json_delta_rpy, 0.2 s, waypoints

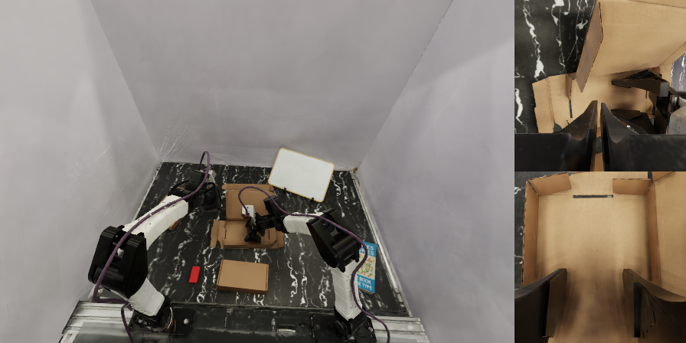R 335 43 21, -2 86 -51, 100 2 0, 64. L 384 146 141, 56 -37 -75, 1 -89 45, 2. Camera -104 6 887, 68 0 -73, 3 -100 3

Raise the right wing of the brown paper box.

{"right": {"position": {"x": -2.4, "y": -2.9, "z": -8.0}, "rotation": {"roll": -1.4, "pitch": 0.7, "yaw": -0.3}}, "left": {"position": {"x": 11.5, "y": -17.2, "z": 3.0}, "rotation": {"roll": 0.9, "pitch": 3.2, "yaw": 1.9}, "grip": 0.03}}
